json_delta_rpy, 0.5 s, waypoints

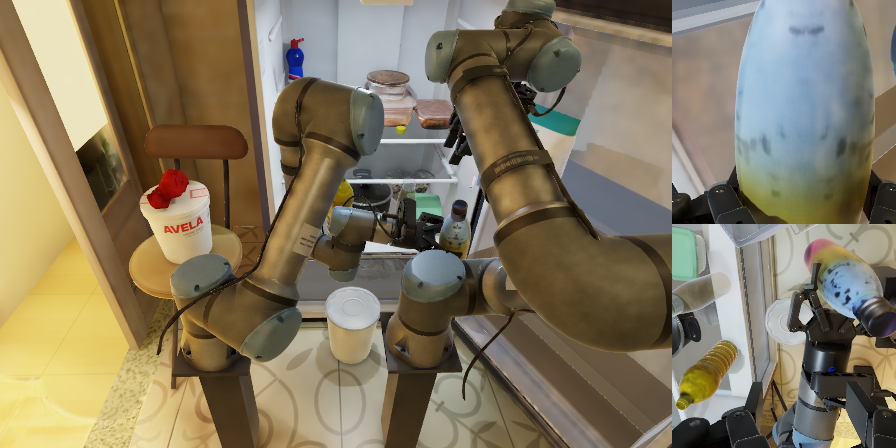R 219 -294 482, 16 20 -97, -99 3 -16, 57. L 182 -346 252, -12 -98 -14, -95 16 -26, 68. Camera -567 -10 878, 80 -3 -60, -3 -100 2

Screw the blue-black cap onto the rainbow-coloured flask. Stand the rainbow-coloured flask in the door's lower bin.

{"right": {"position": {"x": -35.6, "y": -24.5, "z": 17.2}, "rotation": {"roll": 2.1, "pitch": -6.1, "yaw": 4.1}, "grip": 0.64}, "left": {"position": {"x": -50.3, "y": -75.3, "z": 23.9}, "rotation": {"roll": -6.3, "pitch": -15.7, "yaw": -14.8}, "grip": 0.32}}
